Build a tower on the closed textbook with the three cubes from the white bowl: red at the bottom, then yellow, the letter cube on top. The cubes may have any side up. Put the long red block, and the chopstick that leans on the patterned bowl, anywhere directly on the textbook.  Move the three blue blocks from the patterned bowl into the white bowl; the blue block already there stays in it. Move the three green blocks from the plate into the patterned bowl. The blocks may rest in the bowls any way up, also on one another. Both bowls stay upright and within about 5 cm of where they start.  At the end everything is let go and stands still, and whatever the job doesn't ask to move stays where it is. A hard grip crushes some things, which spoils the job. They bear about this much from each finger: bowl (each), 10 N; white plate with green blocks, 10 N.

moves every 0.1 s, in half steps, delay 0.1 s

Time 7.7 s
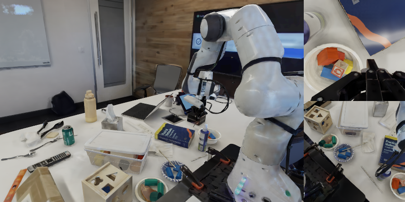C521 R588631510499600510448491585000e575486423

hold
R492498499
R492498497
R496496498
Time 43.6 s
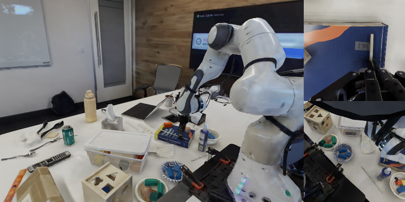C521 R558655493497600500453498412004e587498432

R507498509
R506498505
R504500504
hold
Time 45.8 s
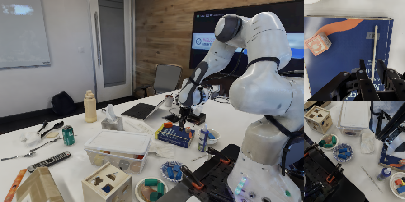C521 R561640499496600504455501410029e593490426

R606326475496466500513
R614340474496460500500
R616354474496456500500
R631406479498454502500
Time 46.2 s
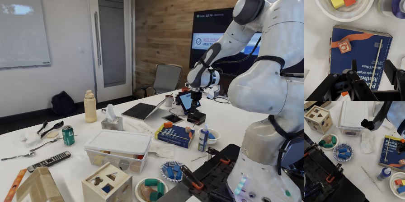C521 R577615502495600504470502405047e602476414

R641454486498454502500
R621536488498454504500
R596598490497454506500
R546648496497456506500
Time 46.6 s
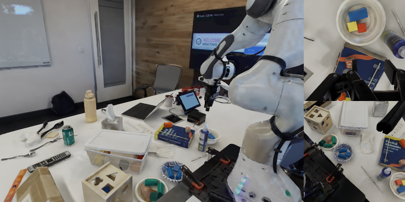C521 R599608502495600504491503400047e609472407

R511678509500456506500
R487686515500462506500
R477682518502466506500
R480648520502476504500
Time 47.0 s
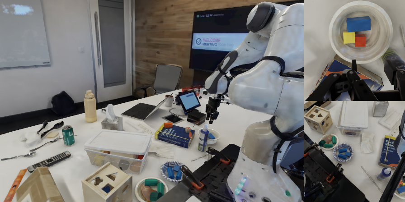C521 R603631500492600502509503400047e617485416

R488616519502482500500
R496568518502488498500
R501532518502492496500
R505510516502492496500
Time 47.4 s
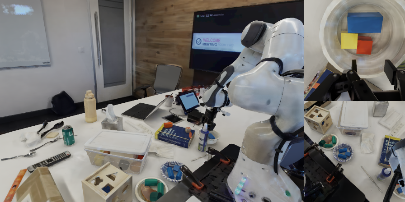C521 R600648501489599502515503401047e620497425

R507500511502494496500
R506500505500494496500
R504502502500494496500
R502502500500494498500
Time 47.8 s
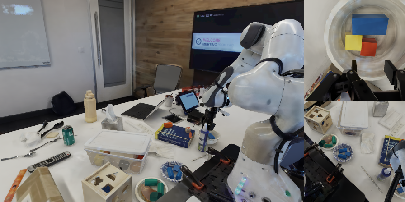C521 R601649503490599502517504401047e619499425

hold
hold
hold
hold
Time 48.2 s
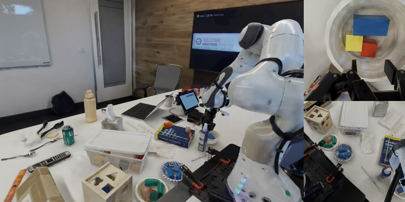C521 R601649503491600502519504402047e618499426

hold
hold
hold
R498518502496502502500
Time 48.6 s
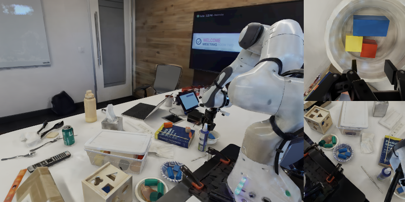C521 R601649503491600502519504402047e618499426

R497536506495504506500
R495548506495504506500
R492554505495502506500
R492554503494502504500
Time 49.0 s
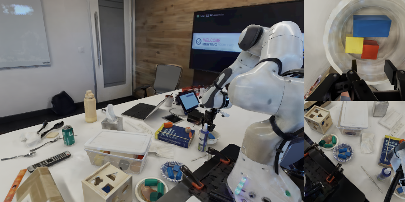C521 R601652503489599501517503402047e619501427

R494550502
R494546502
R494544502
R496534498
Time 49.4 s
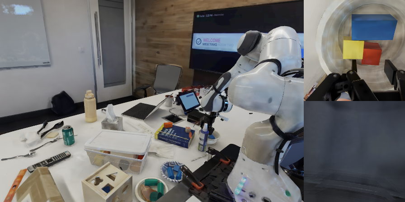C521 R600658503487599500517502401047e620506429

R496524496
R498514498
R500508502
R500506504
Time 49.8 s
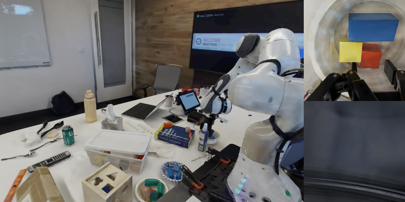C521 R600661502487599498517501401047e619508430

R498506504
R498506504
R498506502
R500506502
R500506502
R500504502
hold
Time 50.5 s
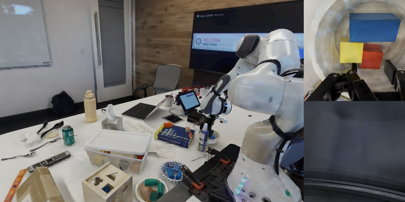C521 R599662502487599499516501401047e619509430

hold
hold
hold
hold
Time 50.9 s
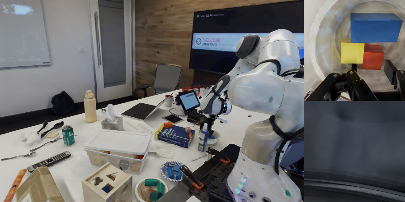C521 R599662502487599499517501401047e619509430

R500500498500500500460
R500500498500500500460
R500500498500500500460
R500500498500500500467
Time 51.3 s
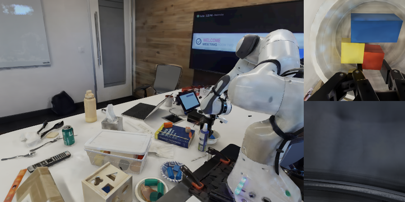C521 R600662502487599499517501402031e619509430

R500500498500500500471
R500500498500500500471
R501480494500500500471
R501460492
R502416482
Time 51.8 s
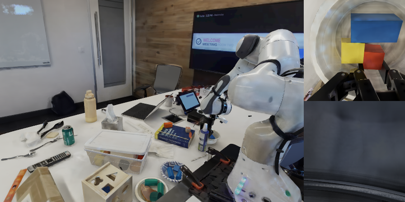C521 R600662502487599499517501402029e619508430

R504376472
R505332457
R507304441
R508288429494500500490
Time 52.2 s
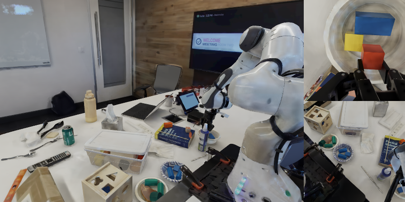C521 R600648504487599502517504402029e620499425

R509286419492500501490
R507288415492498499490
R507294413494496499490
R472340432494498499490
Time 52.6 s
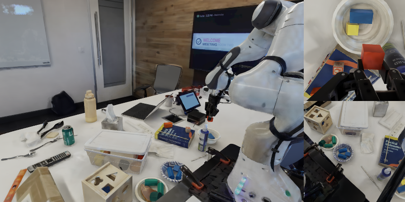C521 R601619500487599502514504401029e618479411

R440382451494500499490
R402472480492504499490
R378544506492510501490
R368596527492516503490
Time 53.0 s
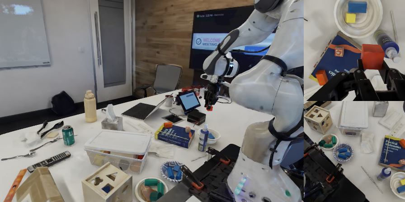C521 R593602497489599502513504401029e610469402

R370624549494518502490
R375636565494520504490
R380638574496522502490
R384634580496522502490
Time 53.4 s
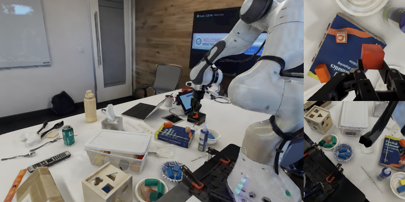C521 R573618502489599501504501400029e606478415

R388630582498520500490
R408618572498516500490
R427608562500512500490
R456594548500508500490
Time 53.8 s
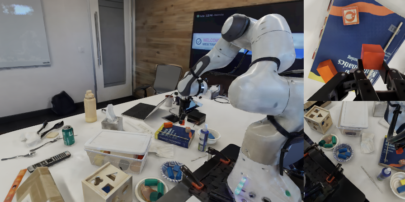C521 R556636510488599500494500400029e598494429

R475580538500506500490
R490564529
R498550522
R499530518
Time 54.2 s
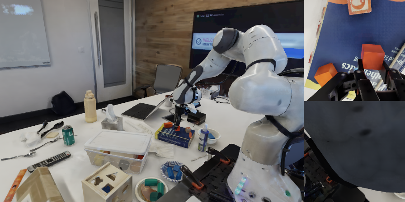C521 R551649514488599500491499400029e594505435

R499514514
R499504512
R499498510
R499498508
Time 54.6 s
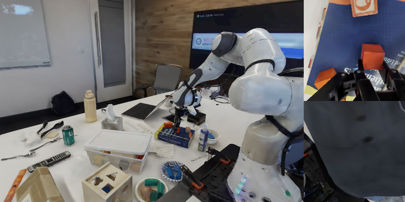C521 R552652515488599501491499400029e594508436

R498498504
hold
hold
hold
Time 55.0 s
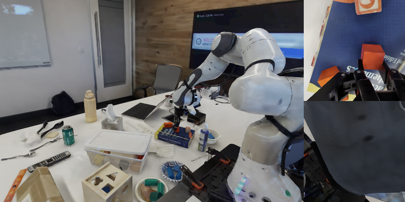C521 R551651516488599501491500400029e593509436

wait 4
R500498498498500500517
R500498498500500500517
R500498500500500500517
R500498498500500500509
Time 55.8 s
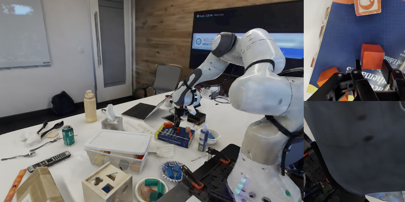C521 R551651516489599501491500400041e593509436

R502480498
R506460498
R530428496
R553398490500498502500
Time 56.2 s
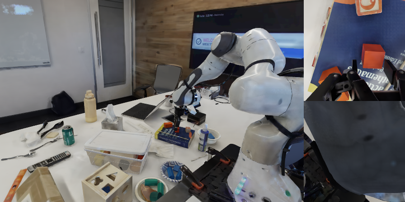C521 R552650516489599501491500400046e594507436

R592384476502494502500
R623382462504490504500
R646394448506484503500
R654404441508482505500
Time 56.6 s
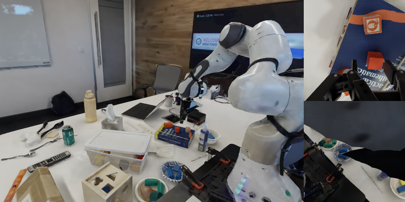C521 R565636519489599504492503400046e601498431

R653424439508480505500
R650438441512478505500
R632494447514478505500
R616544452515478507500
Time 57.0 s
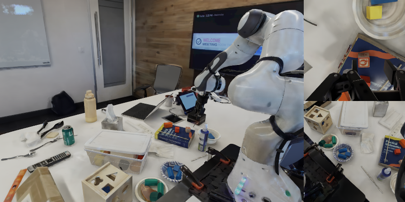C521 R591626514489599507500507400046e614489422

R587590461513480507500
R566618472512482505500
R535614487510486505500
R512598501510490503500
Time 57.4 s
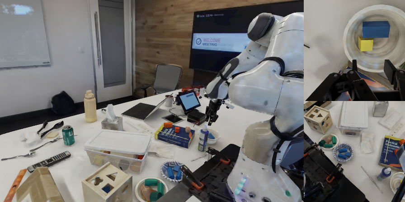C521 R607637508487599510507511401046e623493420

R499558512508492503500
R498526518508494501500
R499506518508494499500
R501498516508494499500
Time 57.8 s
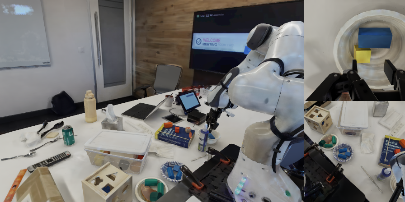C521 R607648507485598511508512401046e625500423

R501496510506494500500
R501498508506496500500
R500500504
hold
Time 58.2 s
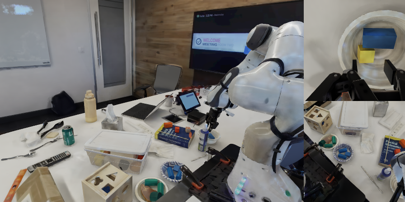C521 R608647509485598512510514401046e625500423

hold
R498502496
R498502496
R498500496
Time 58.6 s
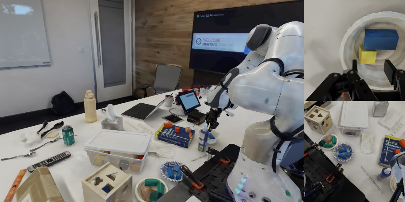C521 R608647509485598513510515402046e625501423

R500498496
R500498496
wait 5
R496512502505504492500
R493528509511510483500
R489544507512514479500
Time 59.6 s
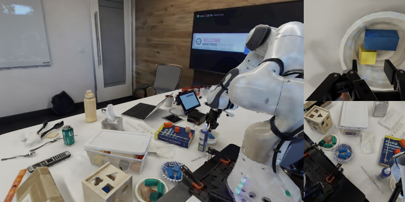C521 R608648509487598515510517402046e623501424

R480552506512514479500
R481546508509510485500
R487544509503506494500
R497542508
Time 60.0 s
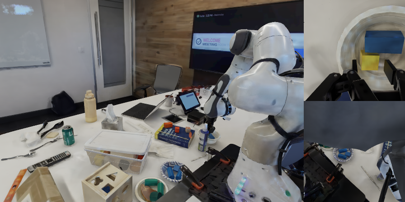C521 R605655509497598521508521403046e611503430

R507542511
R511534511
R505526510
R501520510
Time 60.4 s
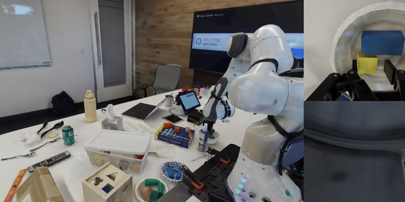C521 R605658508498598521508521403046e610505432

R499514512
R499512512
R499512512
R499512512
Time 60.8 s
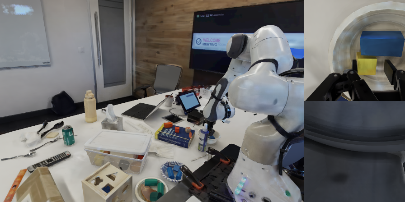C521 R605659508498598521507521403046e610506432

R499512510
R499510508
R498506504
hold
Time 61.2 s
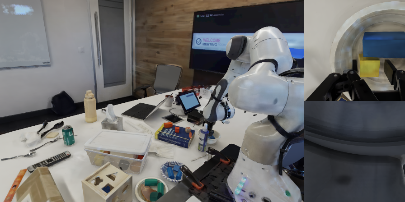C521 R606660510498598522506522403046e610507433

hold
hold
hold
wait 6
R502498498500500498460
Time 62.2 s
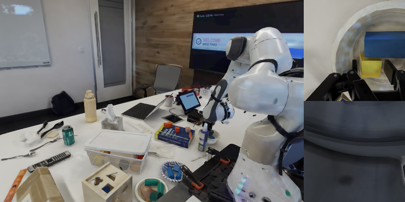C521 R605661510498598522506522403046e610508433

R502500498500500498460
R502500498500500498460
R504500498500500498468
R504500498500500498470
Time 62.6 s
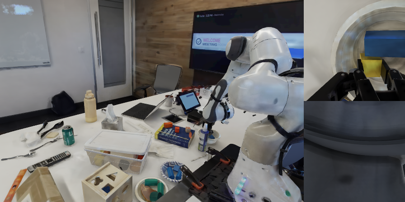C521 R605661510498598522506522403030e610508433

R506500498500500498470
R502482496500500498470
R498464494
R491426493
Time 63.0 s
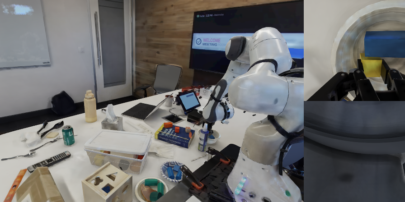C521 R605660510498598522506522403030e609507433

R485396487
R476358480496502500490
R470334472494504502490
R461320469488506503490
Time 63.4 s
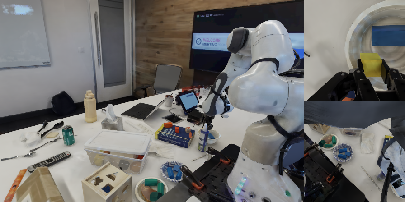C521 R603648512499597523506523403030e608498429

R457318463486510505490
R431340468482512505490
R406362474480514506490
R374428486480514506490
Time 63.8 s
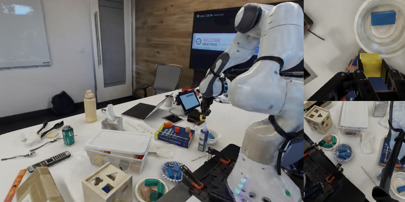C521 R595622511499598517501517402030e606482418

R355484498480516506490
R349540513480516506490
R348572527480516506490
R365596537483514507490
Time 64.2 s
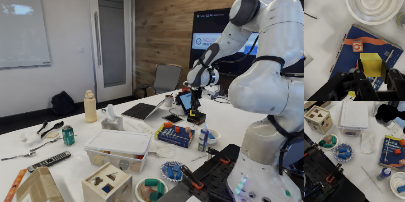C521 R574616509500600508494508401030e598478417

R383612544485514507490
R421608541488510505490
R451596536492508505490
R476564530494506504490
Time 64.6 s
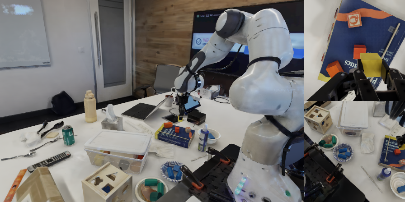C521 R557630512499600502489502401030e591489426

R492536525
R498514520
R497504516
R495502512
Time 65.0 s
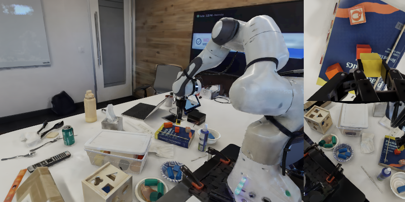C521 R556635514498600501487500401030e589495430

R495504508
R493506507
R492508503
R494506500
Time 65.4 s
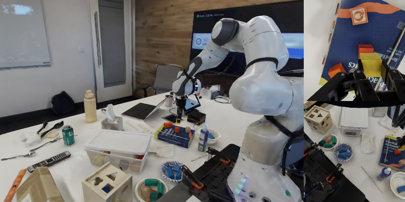C521 R556635515498600500485500401030e589495430

R496504500
hold
hold
hold
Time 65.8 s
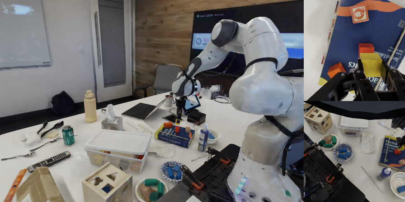C521 R555636515497600500486499401030e589496431

hold
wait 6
R500516502500504498490
R500534506498508494490
R500544504498508494490
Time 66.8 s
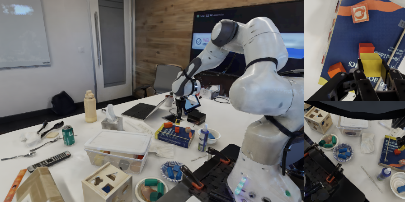C521 R555637515497600499486499401030e589497431

R499550506500508494490
R500540504501506494490
R502526504504504496490
R503514508504504496490
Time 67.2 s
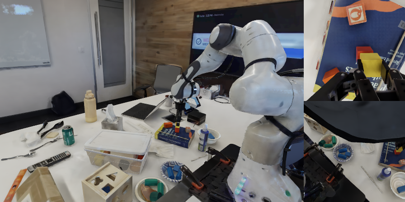C521 R555642514498600497484497401030e589500433

R503506510506504496490
R503506512506504496490
R503506510506504496490
R501506510506504496490
R501506510506504496490
R501504510506502496490
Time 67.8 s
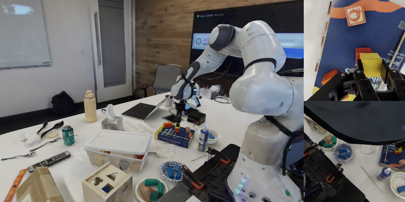C521 R555643514498600497483497401030e588501433

R501504508
R500502506
R502502504
hold
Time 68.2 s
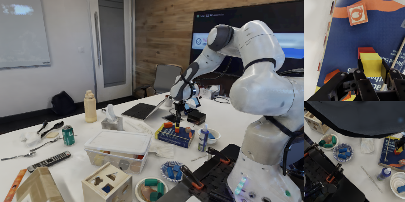C521 R555643515500600499483499402030e587501433

hold
hold
hold
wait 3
R500498500500500502514
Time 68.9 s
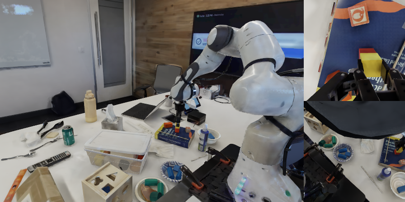C521 R556643515500600499483499402030e587501433

R500498500500500502513
R500498498500500502513
R500498498498500502506
R500482498
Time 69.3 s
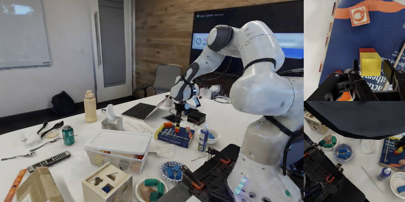C521 R556643515500600500483500402043e587501433

R498466496
R508434497
R518404495
R561408489498486498500
